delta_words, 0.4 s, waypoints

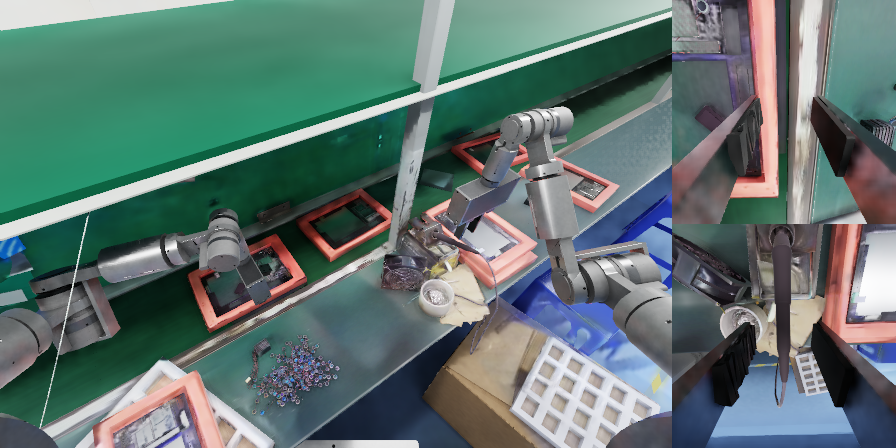R 341 613 567, -2 100 3, 86 0 51, 40. L -208 767 471, 7 100 4, 54 0 -84, 35. Base. Camera 842, 0 72 69, 100 -1 0

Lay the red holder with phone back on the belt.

R right 0 tipaway 0 open 1 L right 13 up 20 near 23 tipaway 3 tipright 5 close 2 B500500500
